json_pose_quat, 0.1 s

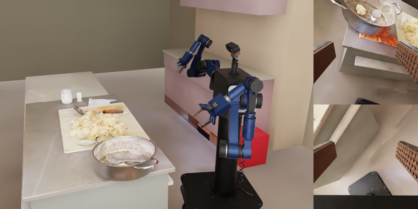R 251 -504 219, 56 2 -83, -53 -76 -37, 75. L 327 525 226, 79 -1 -61, 28 -88 38, 75. Base. Camera 697 1993 863, -10 -93 -34, -99 11 0
{"right": {"position": [0.251, -0.504, 0.219], "rotation": [0.108, -0.898, 0.327, -0.274], "gripper": 0.075}, "left": {"position": [0.327, 0.525, 0.226], "rotation": [0.110, 0.870, 0.217, 0.429], "gripper": 0.075}, "base": [0.000, 0.000, 0.000]}

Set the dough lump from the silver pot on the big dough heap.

{"right": {"rotation": [0.108, -0.898, 0.326, -0.274]}, "left": {"position": [0.327, 0.525, 0.225]}, "base": [0.009, -0.004, -0.016]}
